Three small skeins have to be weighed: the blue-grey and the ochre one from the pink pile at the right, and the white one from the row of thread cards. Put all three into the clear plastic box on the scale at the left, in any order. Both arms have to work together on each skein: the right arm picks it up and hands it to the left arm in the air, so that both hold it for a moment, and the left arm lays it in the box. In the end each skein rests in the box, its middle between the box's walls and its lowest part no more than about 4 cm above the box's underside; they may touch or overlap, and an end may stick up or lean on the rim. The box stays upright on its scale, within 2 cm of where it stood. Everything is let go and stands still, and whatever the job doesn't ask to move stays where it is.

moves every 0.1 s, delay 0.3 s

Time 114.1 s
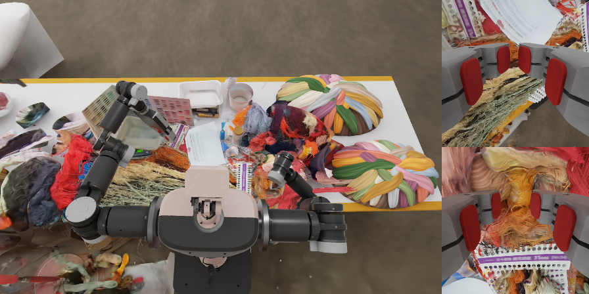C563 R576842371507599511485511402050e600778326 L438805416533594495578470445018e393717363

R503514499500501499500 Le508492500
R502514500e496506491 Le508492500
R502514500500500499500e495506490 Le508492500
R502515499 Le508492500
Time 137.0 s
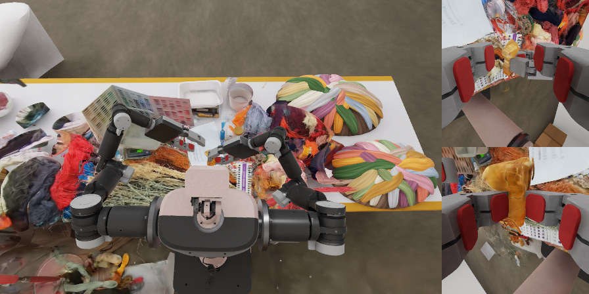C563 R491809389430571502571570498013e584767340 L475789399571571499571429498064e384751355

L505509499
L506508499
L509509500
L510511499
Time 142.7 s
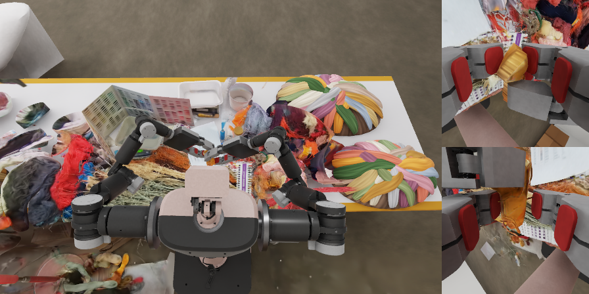C563 R491808388429571502571571499051e585766340 L491808398570571497571430498016e394758351

R506499504501500497500 L487500505502500503500
R505499504502500498500 L486500505502499502500
R505500503502500498500 L486500505502500502500
R506500503501500498500 L486500505502500503500
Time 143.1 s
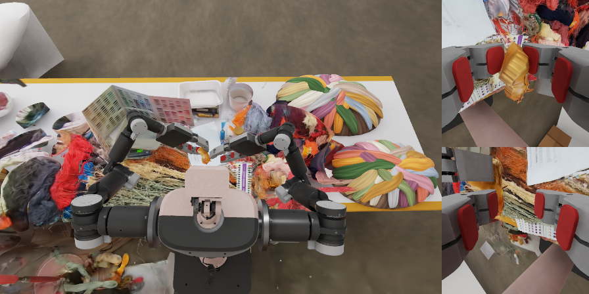C563 R498802390431572503572569499059e588764343 L482803401568573499573432497016e389755353

R505499503501500498500 L487500506502500503500
R504499503501500498500 L489500505
R504503504502499497512 L489501505501500502500
R505506506502499496512 L488502505502500503500
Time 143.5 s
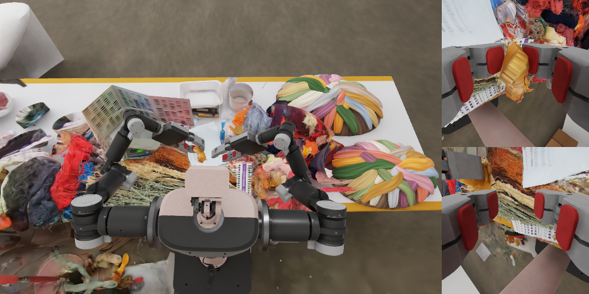C563 R500802391433574504574567500058e588763343 L477803403566575502575434495016e387755353

R506506507502500496500 L487502505502500503500
R506506507503500496500 L487502506502500503500
R505507507503499496500 L487502506502500503500
R505507507502499496500 L487502505502500503500
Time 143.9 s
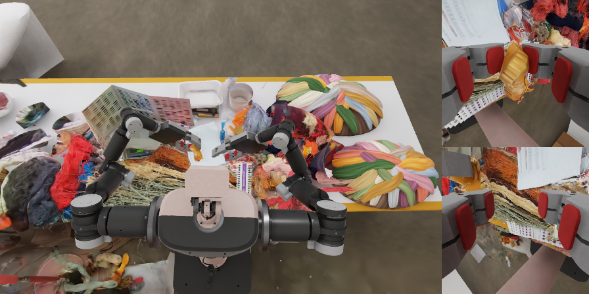C563 R503803393436577505577564502071e588761345 L472804405563577503577437494016e386753354

R505506507502500496500 L487502506502500503500
R504505505502500497500 L490501505
R503505505502500497513 L490501504501500502500
R504507506502500496513 L488502505502500503500
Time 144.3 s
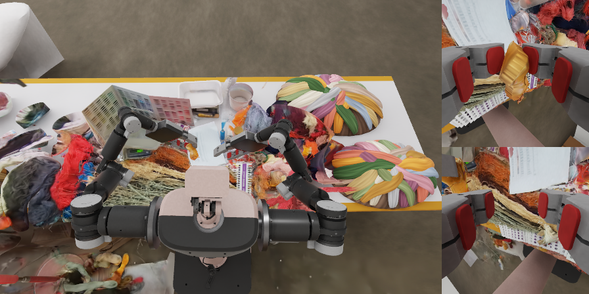C563 R505807396442581508581558505071e588760346 L466805408560580506580441492016e384752354

R504507507502499496500 L486502506502500504500
R504507507503499496500 L486503505502500503500
R504507507503500496500 L487502506502500503500
R503507506502500496500 L487502506502500503500
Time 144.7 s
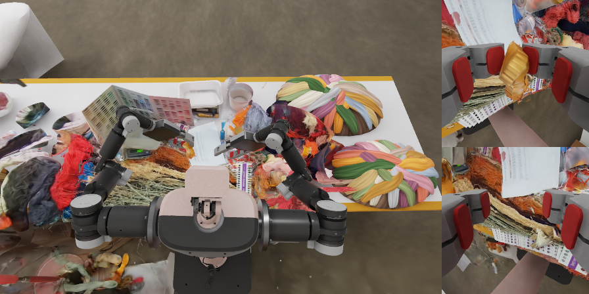C563 R508810398446584510584553507083e588759347 L462805410556582508583444490016e382751354

R503507506502500496500 L487502506502500503500
R502505504502500497500 L491502504
R503506504502499497512 L491501504501500502500
R504508506502499497512 L489502505501500503500
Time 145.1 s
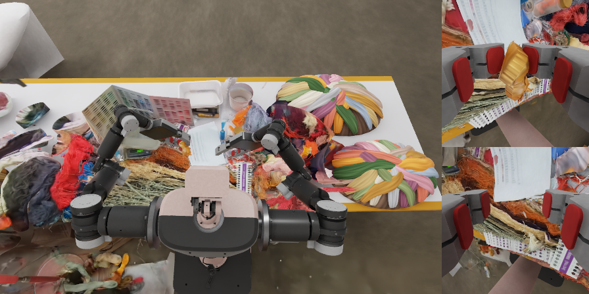C563 R509812401451586512587548509083e587758347 L457806412553584510585448489016e381750355

R504508507502500496505 L487502505502500503500
R504508507502500496500 L487502505502500503500
R503508507503499496500 L487502506502500503500
R504509507503499496500 L487502506502500503500
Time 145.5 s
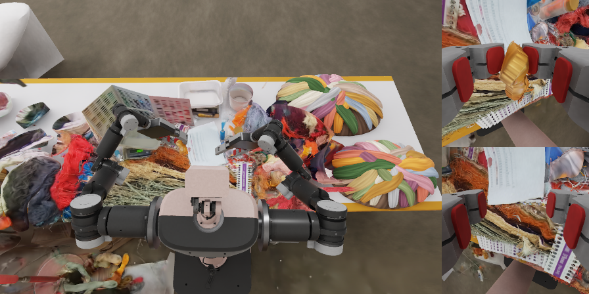C563 R511816403456589515590543511095e586757348 L452807414550586512587452488016e379749355

R504509506502500496500 L486502505502500503500
R503506504501500497500 L491502503
R502506504502500497500 L491502504501500502500
R503508506502500496500 L488502505502500503500
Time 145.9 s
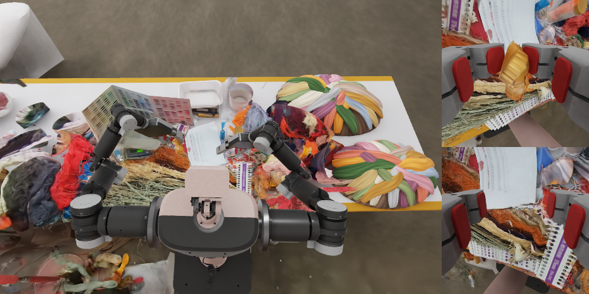C563 R513819407461590518592537513095e585757348 L446808417546588514589456487016e378748355

R503509505502499496500 L487502506502500503500
R503509506502499496500 L487502506502500503500
R503509506503500496500 L487502505502500503500
R504509506503500496500 L487502505502500503500
